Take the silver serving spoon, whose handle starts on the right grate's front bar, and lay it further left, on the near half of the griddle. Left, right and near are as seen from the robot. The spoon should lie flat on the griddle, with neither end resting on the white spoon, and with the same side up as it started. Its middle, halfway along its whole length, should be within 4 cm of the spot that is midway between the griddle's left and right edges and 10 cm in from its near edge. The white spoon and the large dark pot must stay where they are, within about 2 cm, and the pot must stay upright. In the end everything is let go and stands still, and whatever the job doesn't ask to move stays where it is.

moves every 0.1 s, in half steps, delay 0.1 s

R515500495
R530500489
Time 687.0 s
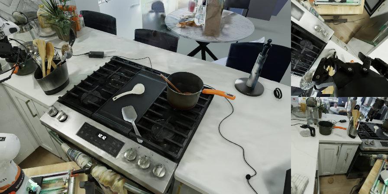C542 R340635450489599506401490488088e359575326

R560502480
R584502470500496497500
R579500468
R584500462500494497495
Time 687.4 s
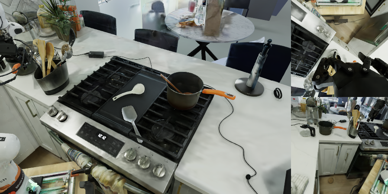C542 R349636449489599506401490489088e360575324

R586500456500494497495
R595502452500494497500
R575500459
R575502459498494499500
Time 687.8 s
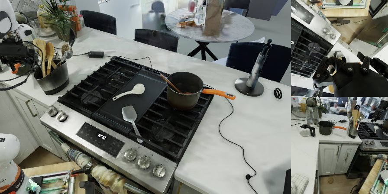C542 R360636446489599506401490488083e361577321

R579502458498492496500
R590506454498492496500
R571504461498494496500
R574504461498494499493
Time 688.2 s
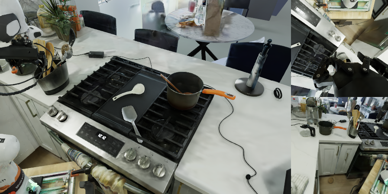C542 R372637442490599506401491486082e361578319

R578504459497492497493
R589506456498492496495
R571504461498492499500
R573506462498492499500
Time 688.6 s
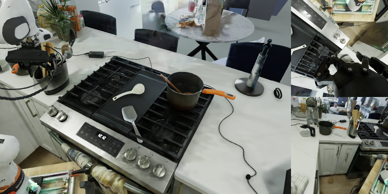C542 R382638439491599505402492485076e362578318

R577508461497492497500
R588510457498492496500
R570506463498492496500
R571506464497492497491
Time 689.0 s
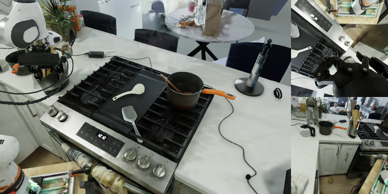C542 R393640435492600505402493483076e362579317

R577508464498492496491
R588510463498490496493
R572506470498492499500
R575506472500492497495
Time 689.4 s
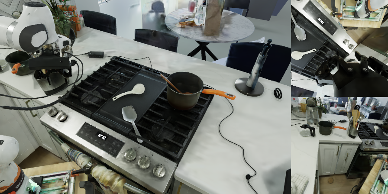C542 R403643430492600504402493480067e363579316

R582506476498492496495
R596508475500492494495
R580506482498494496500
R585508484498494496500
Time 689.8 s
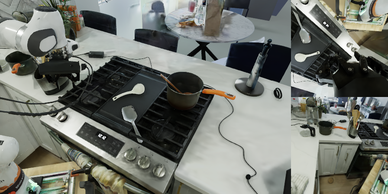C542 R414645426493600503403493478062e364579317

R590512485500492494500
R602516483498490493500
R583510487500492494500
R584512486500494494491
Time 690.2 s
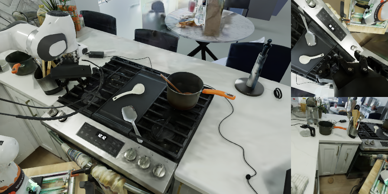C542 R424648423493600502403494475062e365578319

R590514485500492494491
R601520482498492493493
R584514486498494493500
R585518484497494495500
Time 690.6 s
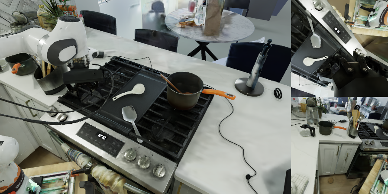C542 R434651420494600502404495474053e367577322

R588520487498492493500
R600524483498492493500
R583518487497492495500
R584520489497492495492
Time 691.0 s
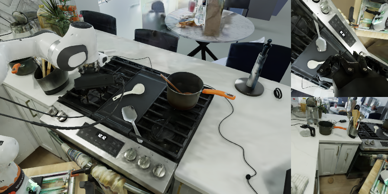C542 R445656417496600502404496472053e368576326

R586524493497492495492
R594530492500492494494
R576522495498492496500
R575526496500494497500
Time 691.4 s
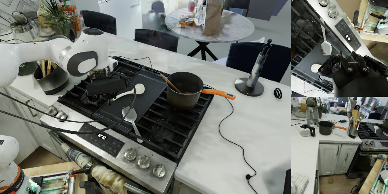C542 R457661414498600500405498470045e371575333

R578528499500494497500
R588536497500494497500
R574526498500494497500
R576530498498494496494
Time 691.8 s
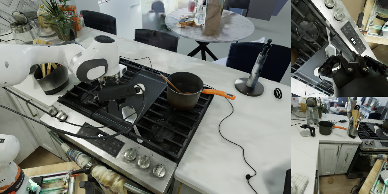C542 R465667412497600501405498468045e373574341

R578534499498494496494
R584538499498494496500
R573528495495494493500
R572524494491496489500
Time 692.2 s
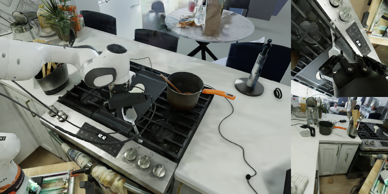C542 R472673411495600504406497467039e373574356

R566522497489494488500
R558524497492496491500
R555524492492496493500
R548520491495496496500
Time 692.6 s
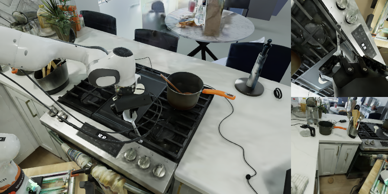C542 R479677411498600500406499466039e371576373

R538510496
R533506499
R528504501
R529504504
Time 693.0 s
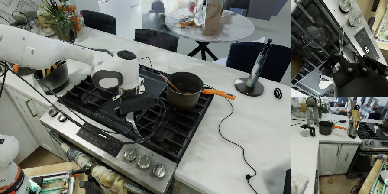C542 R482680410499600498406499465039e372578380

R529506504
R529506504
R523504504
R519500506
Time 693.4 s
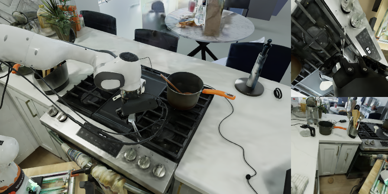C542 R484682410499600498406498465039e373580382

R516496506
R515494508
R515494508
R514494505
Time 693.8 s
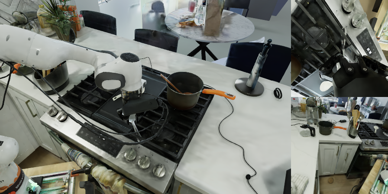C542 R485682410499600499406499465039e374580383

R509496502
R504498501
hold
hold
